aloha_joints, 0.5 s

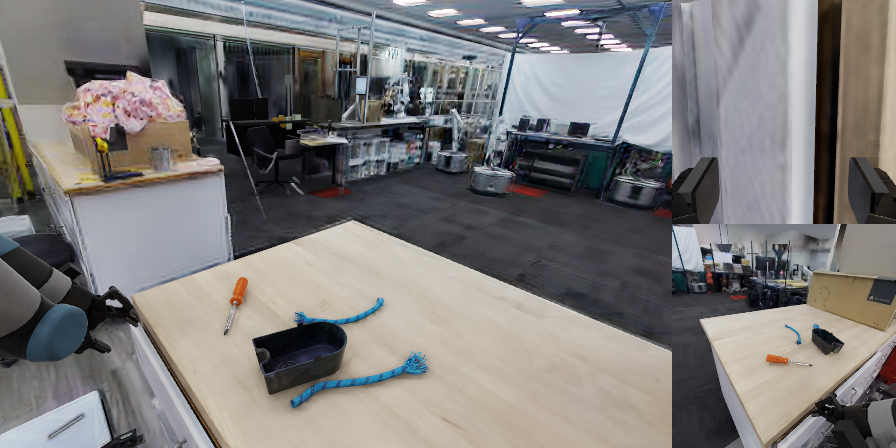R joints -136 -85 152 -180 -110 -52, 238 299 3, 51 2 -86, 86 3 51, 59. Camera 192 -407 512, 63 67 -39, 74 -67 5
[-2.375, -1.476, 2.644, -3.150, -1.916, -0.912, 0.69]

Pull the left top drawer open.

[-2.347, -1.244, 2.670, -3.494, -1.996, -0.920, 0.33]
